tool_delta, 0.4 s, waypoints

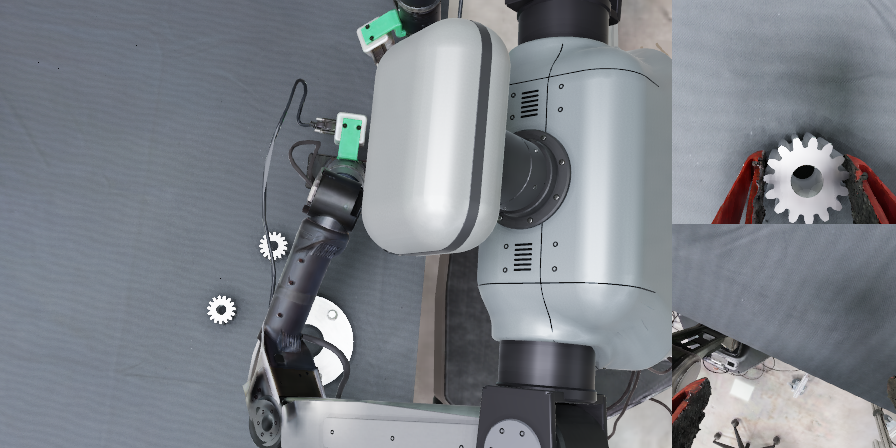R 132 1185 465, 11 98 -19, -29 21 94, 92. L 18 1234 297, 6 91 42, 99 0 -15, 42. Camera 1257, 0 99 17, 100 0 0

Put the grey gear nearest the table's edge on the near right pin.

R500500500500500500499 L499501443500500499458
